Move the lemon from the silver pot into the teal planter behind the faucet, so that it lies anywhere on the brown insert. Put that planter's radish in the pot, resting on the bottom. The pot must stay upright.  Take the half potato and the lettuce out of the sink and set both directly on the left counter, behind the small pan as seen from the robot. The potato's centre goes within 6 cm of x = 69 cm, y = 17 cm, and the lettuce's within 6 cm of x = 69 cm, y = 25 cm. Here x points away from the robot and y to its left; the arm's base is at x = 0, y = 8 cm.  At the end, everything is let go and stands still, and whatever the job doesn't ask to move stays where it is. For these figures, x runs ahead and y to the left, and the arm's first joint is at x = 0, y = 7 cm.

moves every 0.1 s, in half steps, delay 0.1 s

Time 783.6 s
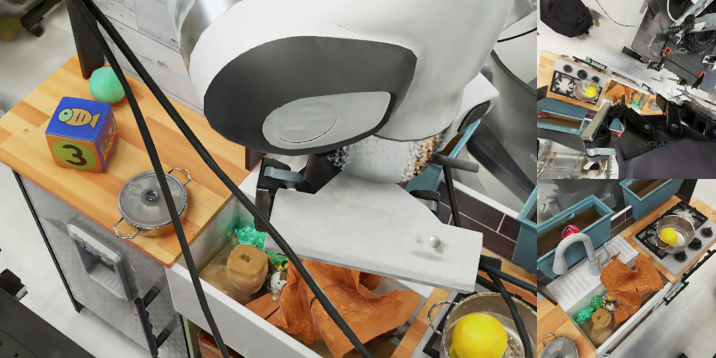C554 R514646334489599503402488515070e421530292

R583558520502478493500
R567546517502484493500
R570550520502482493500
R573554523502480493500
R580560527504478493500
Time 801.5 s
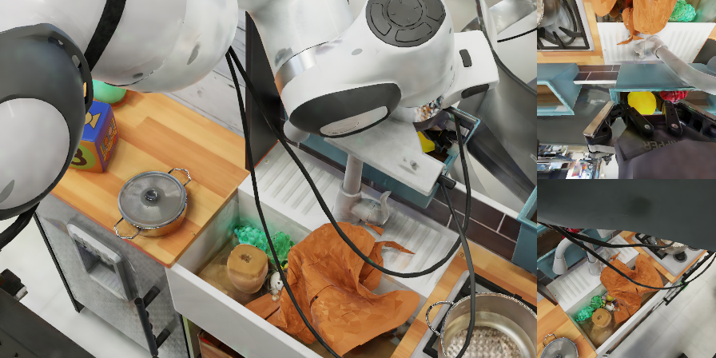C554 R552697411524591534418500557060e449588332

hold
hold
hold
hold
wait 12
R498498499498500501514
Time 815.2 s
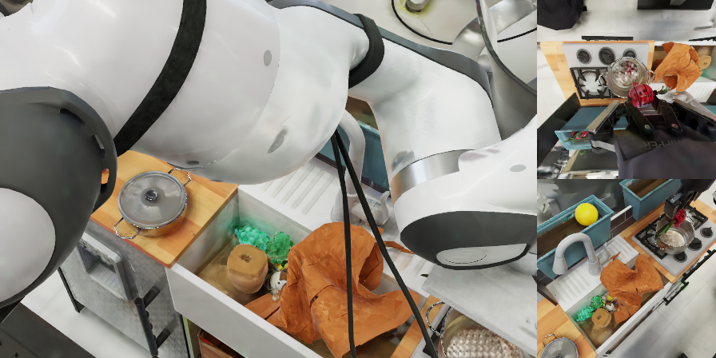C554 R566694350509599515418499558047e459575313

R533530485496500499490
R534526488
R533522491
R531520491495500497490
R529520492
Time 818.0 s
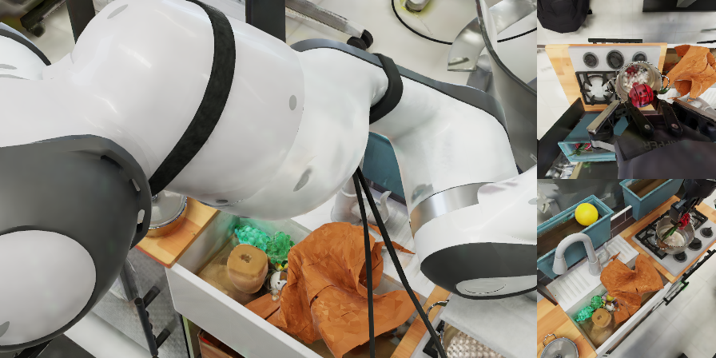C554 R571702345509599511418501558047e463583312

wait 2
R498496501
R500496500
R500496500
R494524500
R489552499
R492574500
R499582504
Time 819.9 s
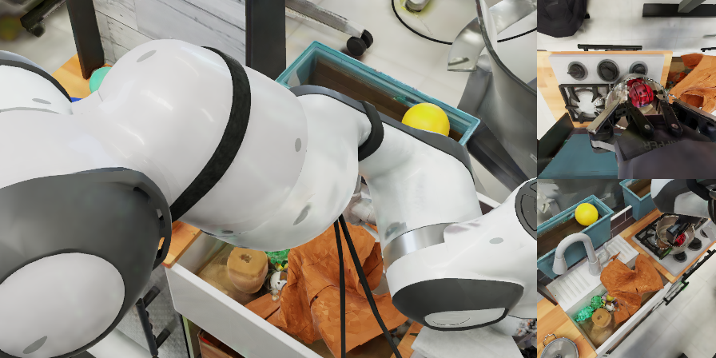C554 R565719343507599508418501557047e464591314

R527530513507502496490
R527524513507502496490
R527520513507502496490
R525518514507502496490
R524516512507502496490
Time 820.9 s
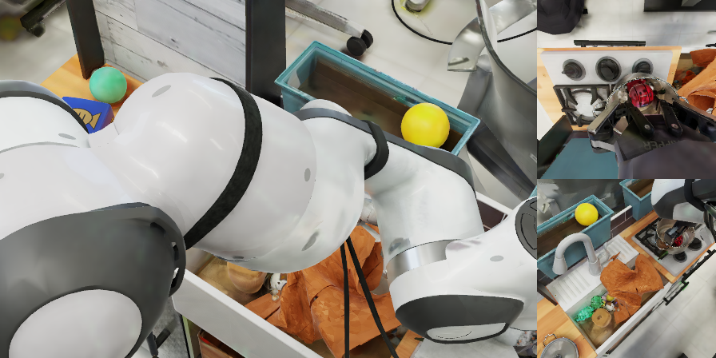C554 R568724344509599510418501558046e466597312

R502494508
R497496505
R496498499
R495500497
R495500497
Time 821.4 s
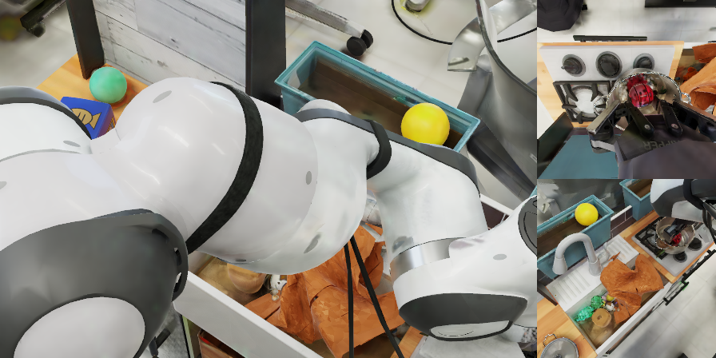C554 R569723345509599511418501558046e466598312

R495500497
R495500497
R495500497
R495500497
R495500497
R495500497
R495500497
R495498497
R496498499
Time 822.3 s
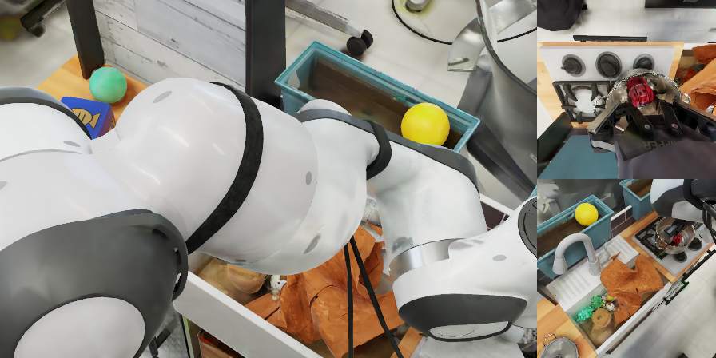C554 R569723345509599511418501557046e466598312

R498496499
R498496499
R498496499
R498496499500500500514
R499496498500500500511
R499496498500500500511
R499496498500500500505
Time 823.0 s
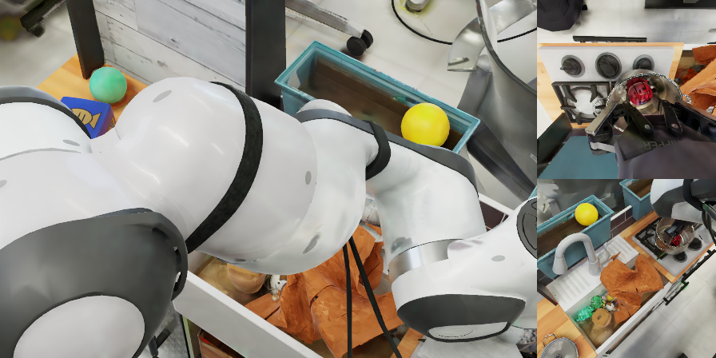C554 R569724345509599511418501557055e466598312

R498496501
hold
hold
hold
hold
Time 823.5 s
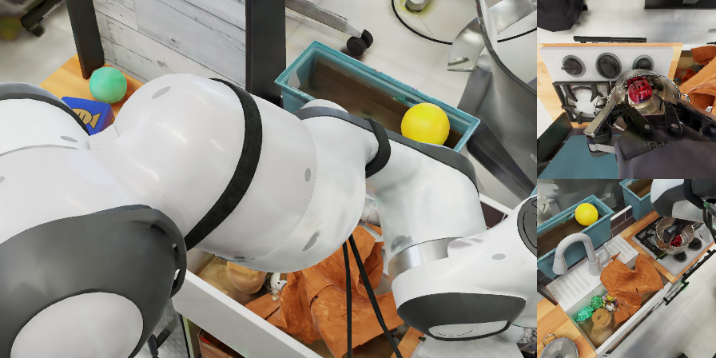C554 R569723345509599511418501557058e466597312

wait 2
R502456499
R502412499
R477390515499500498500
R448382531497500497500
R419420544495500497500
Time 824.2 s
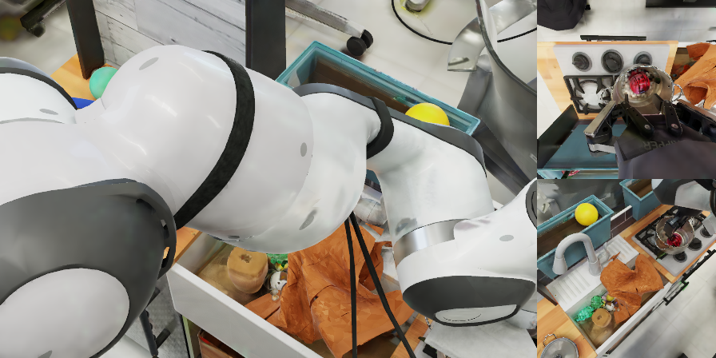C554 R570713346511599511418503557058e464590314

R404460550492502494500
R403492546490504493500
R408510542489506491500
R416514540490506488500
R424510540490504486500
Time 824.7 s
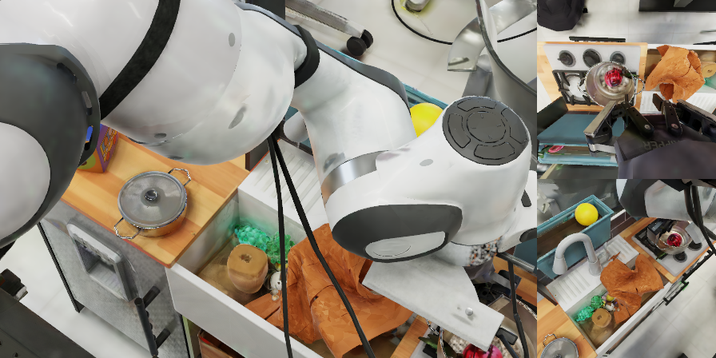C554 R555706356513599509417506555058e455576321

R426504541492504486500
R428500545492504486500
R428498547492504488500
R429498549492504488500
R431500550492504486500
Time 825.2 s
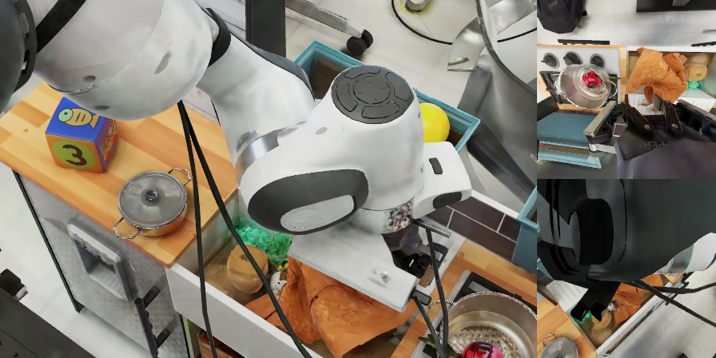C554 R538709366519598504418514555058e444572330

R434502552492504486500
R432502554492504486500
R433504556492502486500
R435504556492502486500
R437510557491502484500
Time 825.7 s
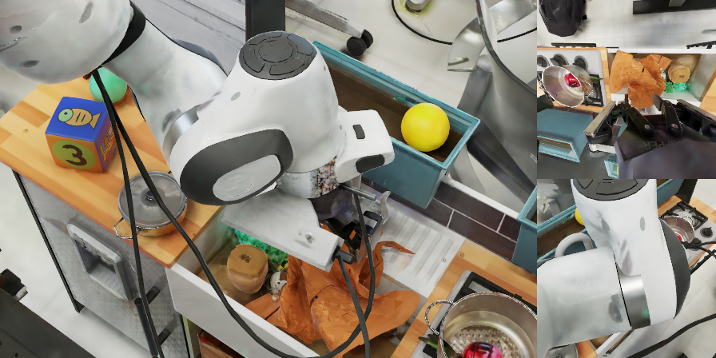C554 R522710375525597499419521555058e431570338

R442518560491502482500
R446524561493502481500
R451538563493500483500
R456548564496500485500
R463552560496500487500
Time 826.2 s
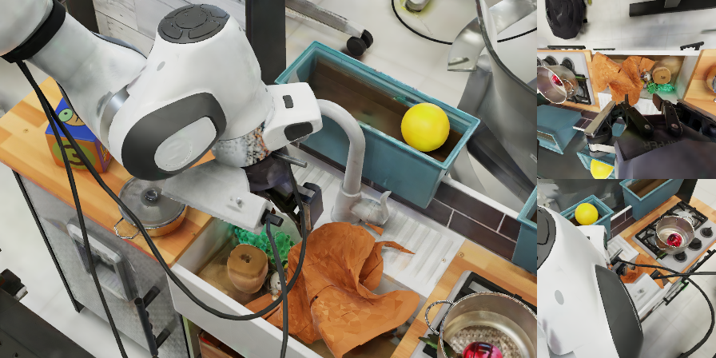C554 R507712385530595494421528554058e417572346

R483544550497500488500
R493542550499500488500
R501540549499500490500
R503540549499500490500
R503538549499498490500
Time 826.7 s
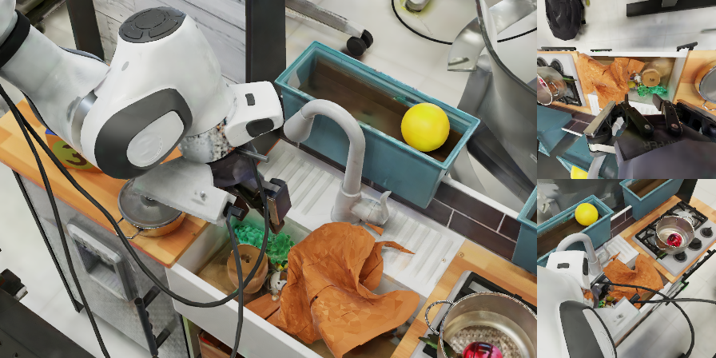C554 R499718390532594492422531554058e410577350

R504536545500498492500
R504534543500498492500
R505532540500500492500
R505530540500500492500
R504530538500500494500
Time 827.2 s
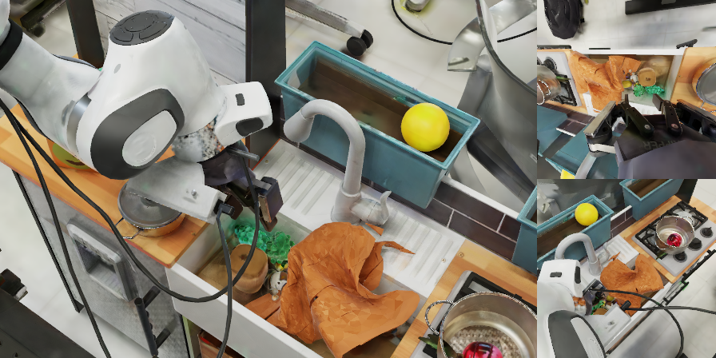C554 R497722393534594492422533554058e408581351

R504530538500500494500
R505526534
R509522531
R508520529
R509518526
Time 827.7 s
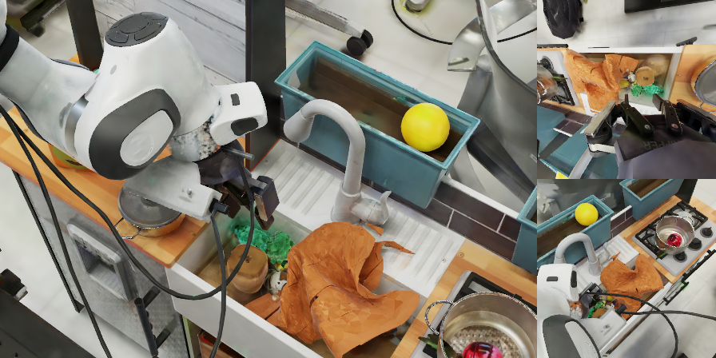C554 R496723394535593492423533554058e407584352

R509518526
R509518526
R509516524
R507512519
R506506513
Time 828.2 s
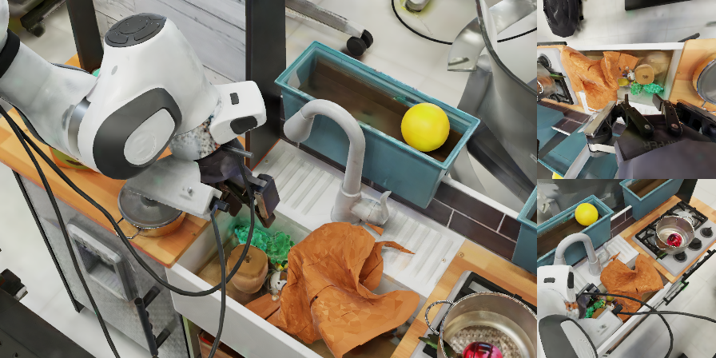C554 R497725396536593492423535554058e407586353

R504500507
R501496502
R498494499
R497496497
R495496495
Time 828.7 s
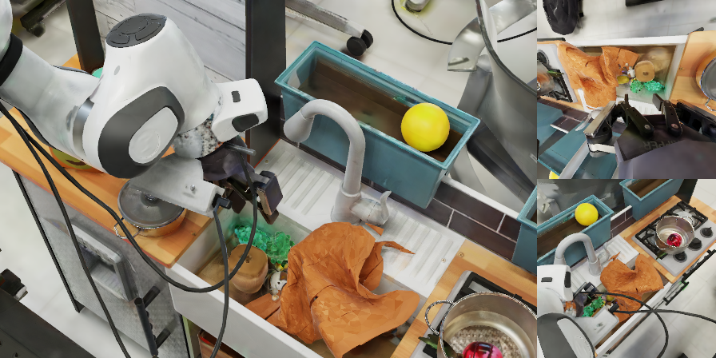C554 R498726398538592492424536554057e407588353

R495496495
R495496497
R495496497
R496496499
R496496499
R498496499
R497498497
R497498497
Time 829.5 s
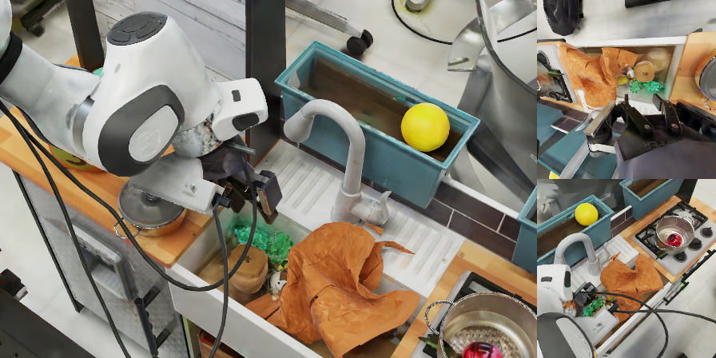C554 R498726398537593492424535554057e407588353

R496500495
R496500495
R497502497
hold
hold
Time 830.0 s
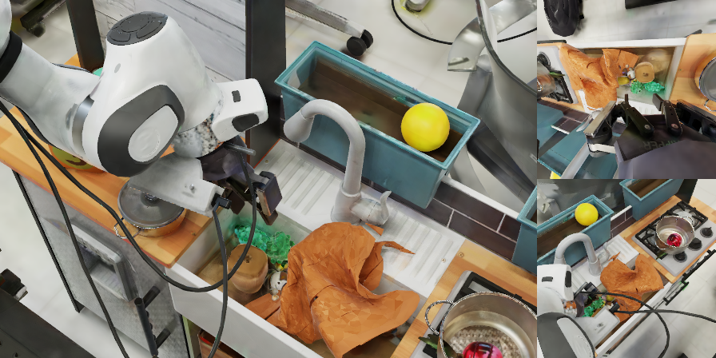C554 R498725397537593491424535554057e407587353

hold
hold
hold
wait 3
R512522507
R520546511
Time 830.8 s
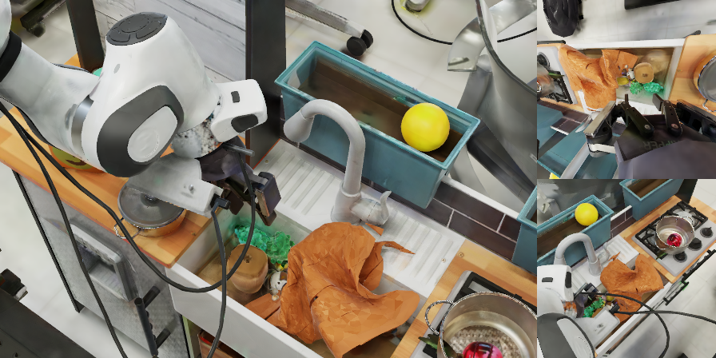C554 R497726397536593492424535554057e408588353

R532566516
R541584520
R545592519
R542590515
R537582514
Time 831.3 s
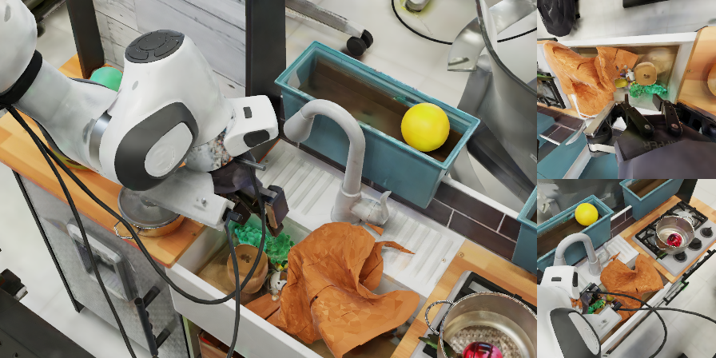C554 R500734397535593492423533555057e413593353

R528560517
R524550518
R519544517
R518542514
R516542512
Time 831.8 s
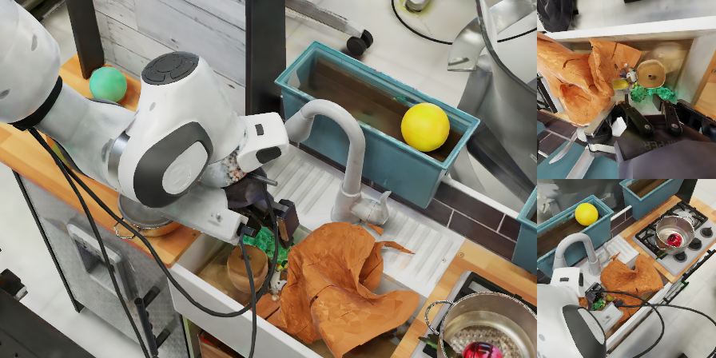C554 R504742398535593492423534554057e416602353

R515542510
R515542510
R515542508
R513538509
R510534507
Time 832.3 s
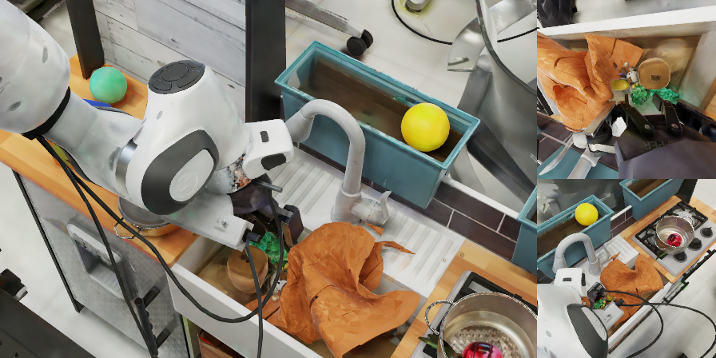C554 R506745398535593492423534554057e418605352

R508528508
R507524509
R505522509
R505522509
R504520505
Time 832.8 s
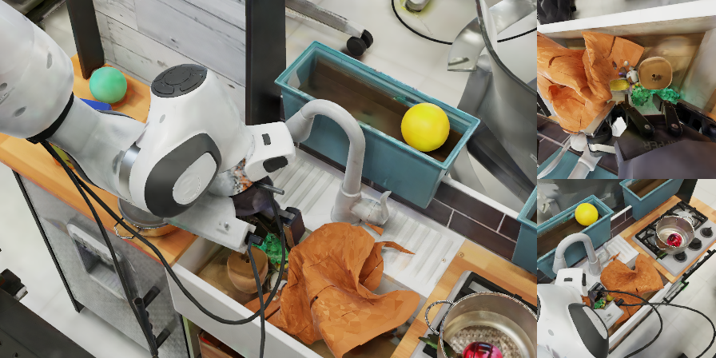C554 R506747398536593492423534554057e418607352

R505516503
R506508500
R506500500
R506494500
R502492499
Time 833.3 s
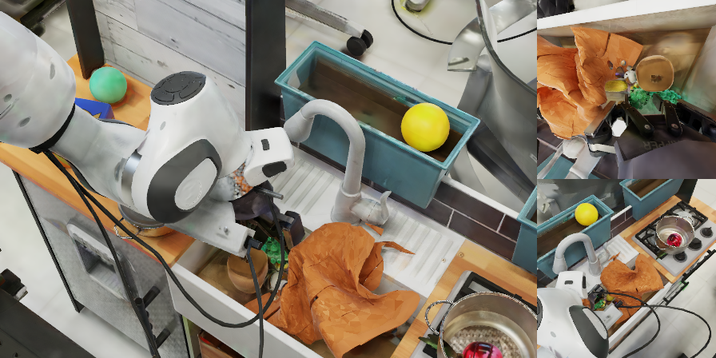C554 R506750399536593492423535554057e418611352

R499494498
R497496497
R495498497
R495498497
R495498497
R495498497
R495498497
R495496497
R496496499
R496496499
R496496499
R498496499
R497496497
